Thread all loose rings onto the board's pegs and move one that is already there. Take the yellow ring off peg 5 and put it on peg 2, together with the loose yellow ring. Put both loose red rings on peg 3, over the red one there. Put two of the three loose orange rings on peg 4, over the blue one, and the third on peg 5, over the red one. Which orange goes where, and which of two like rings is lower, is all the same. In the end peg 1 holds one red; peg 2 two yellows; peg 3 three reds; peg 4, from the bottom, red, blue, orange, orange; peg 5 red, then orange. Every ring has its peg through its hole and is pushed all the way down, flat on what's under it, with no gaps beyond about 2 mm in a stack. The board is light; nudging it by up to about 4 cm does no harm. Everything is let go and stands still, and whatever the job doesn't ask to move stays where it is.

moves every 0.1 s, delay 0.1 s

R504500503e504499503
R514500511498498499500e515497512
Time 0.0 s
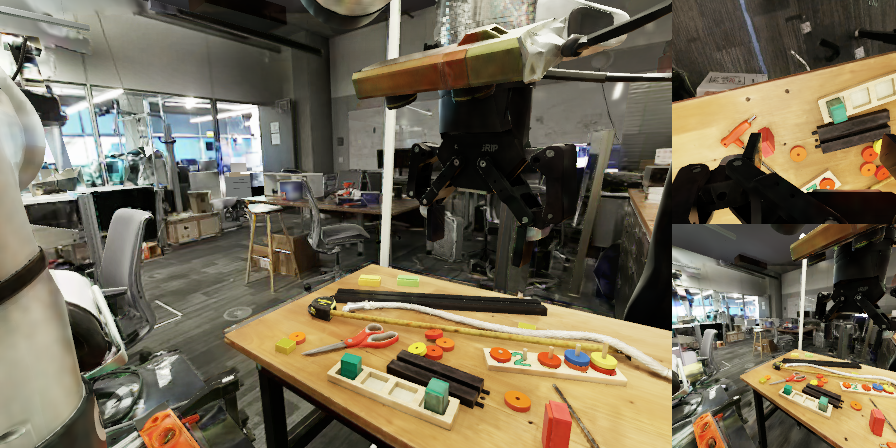C512 R532529329501600507442495581082e428416286

R528501525496496498500e532495525
R544504544494493498500e553494541
R556513565492490498500e572497557
R561525586493488499500e587504570
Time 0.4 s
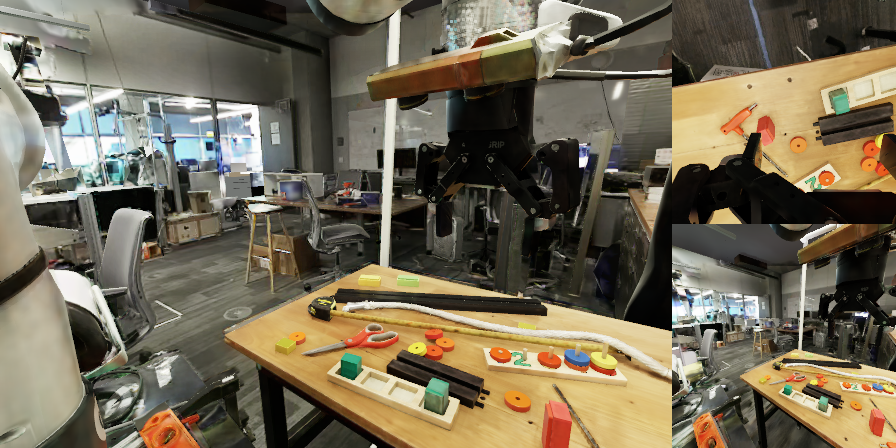C512 R539529336504600503437500577082e437415294

R559540603494487501500e595514578
R551553613496487503500e596526580
R538544582498491503500e573524559
R531546580500492503500e565530555
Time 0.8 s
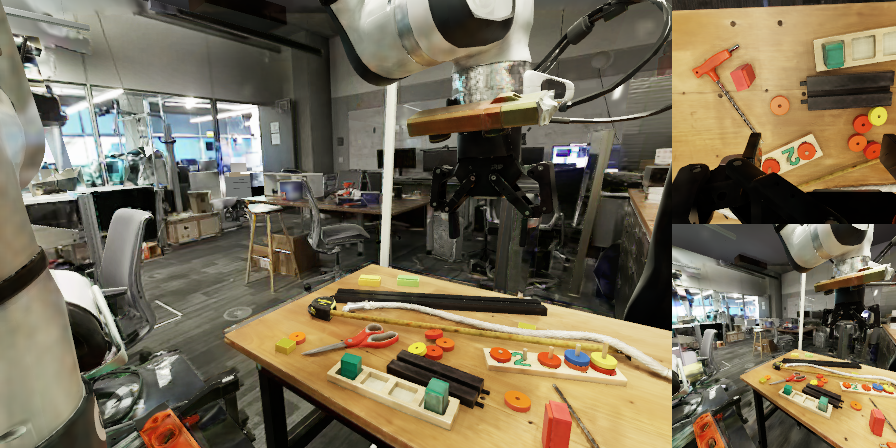C512 R550538361504600498427504568082e455417309

R523543577501493503500e554533548
R516539576502493503500e546533543
R511532562503495502500e536528534
R509520540502498501500e524520522
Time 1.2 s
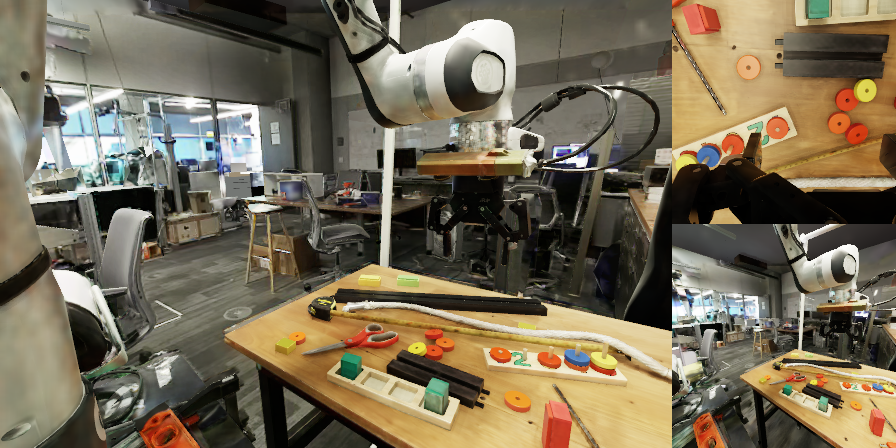C512 R555552384500600499420501561082e471425322

R509509521
R508500511
R507496507
R505496505
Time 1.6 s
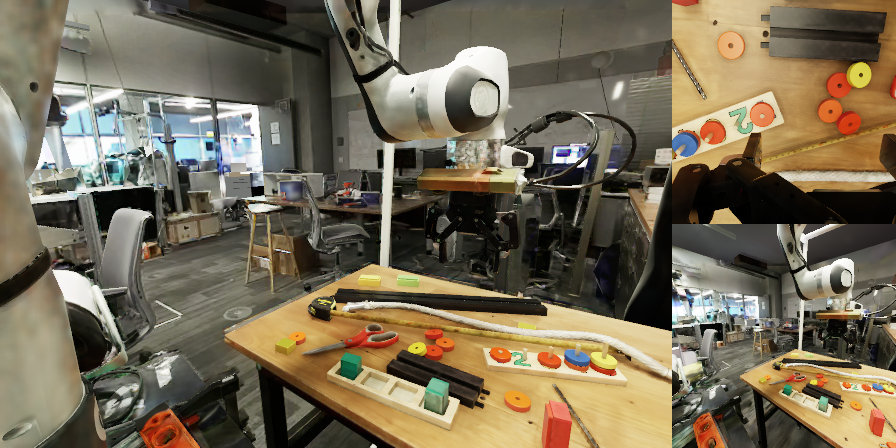C512 R556555388500600499420500560082e476429326

R503498504
R501500502
hold
hold
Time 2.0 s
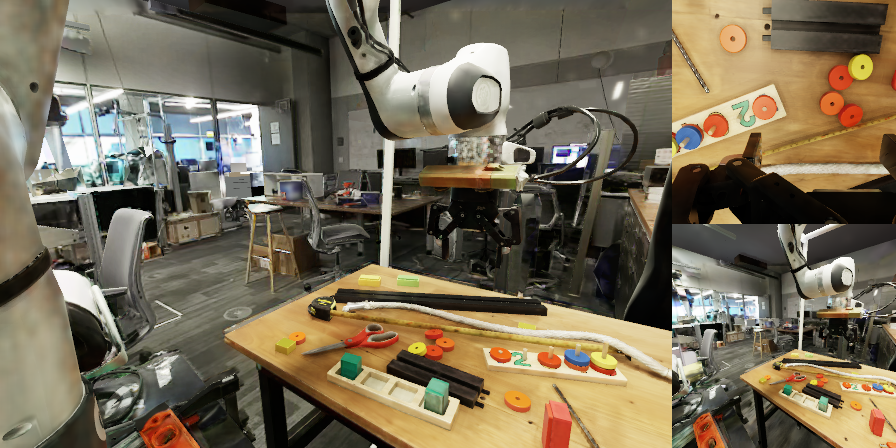C512 R558554389501600500420501561082e476429326

hold
hold
hold
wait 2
R496505502500500499466
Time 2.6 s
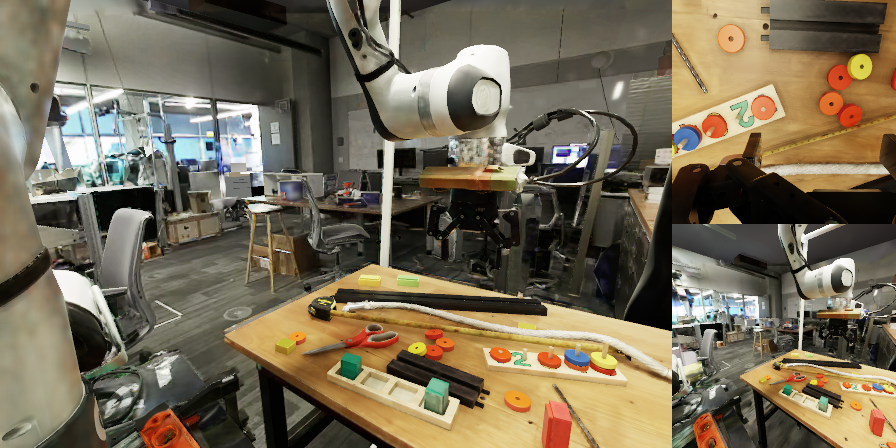C512 R558554389500600500421500561082e476429326

R492510504500501497466
R485522508499502493468
R479532510499503489477
R475537511498503487486
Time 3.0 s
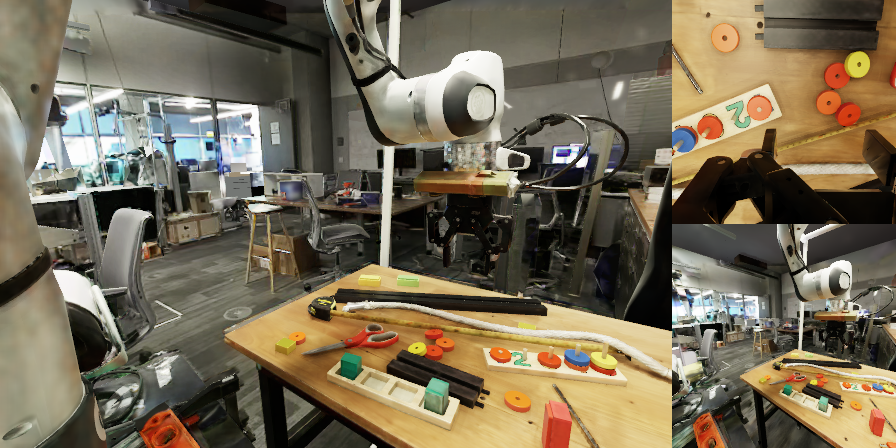C512 R555558392503600500422503563053e476430328

R473540510498504486495
R474539509499504486500
R476536508499504486500
R477534508499503487500
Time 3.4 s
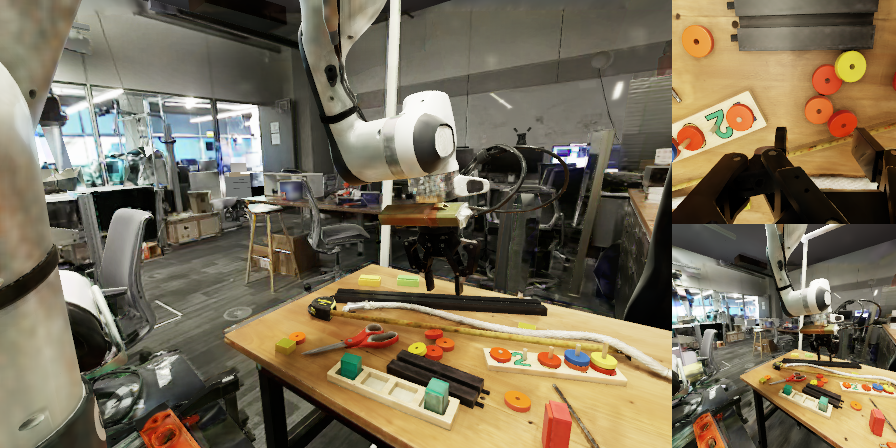C512 R548569396514599497426512566048e475432333

R479531507499503487500
R482527507500502489500
R485522506500502490500
R489516504500501492500
